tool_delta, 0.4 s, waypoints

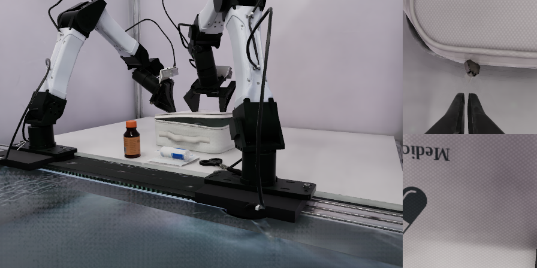R 27 129 1015, 21 89 41, 88 1 -47, 85. L -98 145 1180, 78 56 -27, -44 19 -88, 0. Camera 237, 0 19 98, 100 0 0

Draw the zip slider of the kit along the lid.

R488503510498495499501 L501504502495507502500
